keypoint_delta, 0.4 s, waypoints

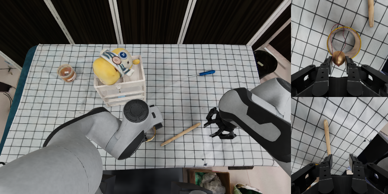R 280 712 134, -32 93 -18, 48 -1 -88, 35. L -21 763 146, 0 100 4, 35 3 -94, 26. Camera 870, 1 93 37, 100 -1 0

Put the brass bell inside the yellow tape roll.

R500500500498500504503500496 L523505501504499520522502472
